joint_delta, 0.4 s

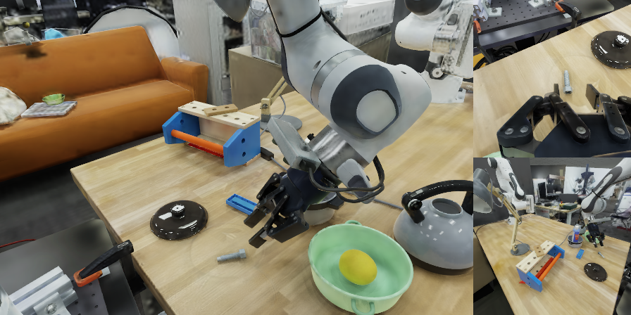R joints -16 37 11 -114 7 106 13, 400 18 61, -66 28 -70, 39 92 0, 47. Camera 169 -337 451, 43 75 -49, 85 -52 -5

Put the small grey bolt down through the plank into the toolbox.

R501510501474502539496499
